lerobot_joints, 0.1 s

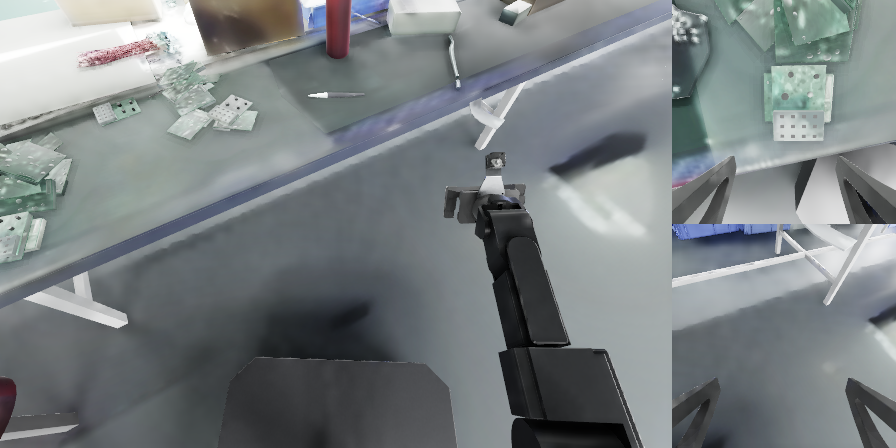R joints -6 8 1 -85 0 -1 35, 607 -269 -82, 83 -10 -55, -2 -99 15, 99. L joints 25 -103 -59 113 106 26 -38, 364 532 85, 22 10 -97, 30 -95 -3, 79. Torso joints 120. Base. Camera 216 26 437, 50 0 -87, 3 -100 2
{"right_j1.pos": -5.7, "right_j2.pos": 8.4, "right_j3.pos": 0.9, "right_j4.pos": -85.3, "right_j5.pos": 0.2, "right_j6.pos": -1.0, "right_j7.pos": 34.6, "right_grip.pos": 99, "left_j1.pos": 25.1, "left_j2.pos": -102.9, "left_j3.pos": -58.9, "left_j4.pos": 112.7, "left_j5.pos": 106.2, "left_j6.pos": 26.4, "left_j7.pos": -37.6, "left_grip.pos": 79, "t1.pos": 120.0, "forward.pos": 0.0, "left.pos": 0.0, "turn_left.pos": 0.0}

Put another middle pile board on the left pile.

{"right_j1.pos": -5.7, "right_j2.pos": 8.4, "right_j3.pos": 0.9, "right_j4.pos": -85.3, "right_j5.pos": 0.2, "right_j6.pos": -1.0, "right_j7.pos": 34.6, "right_grip.pos": 99, "left_j1.pos": 25.6, "left_j2.pos": -104.4, "left_j3.pos": -58.9, "left_j4.pos": 114.9, "left_j5.pos": 107.4, "left_j6.pos": 26.4, "left_j7.pos": -37.4, "left_grip.pos": 80, "t1.pos": 120.0, "forward.pos": 0.0, "left.pos": 0.0, "turn_left.pos": 0.0}
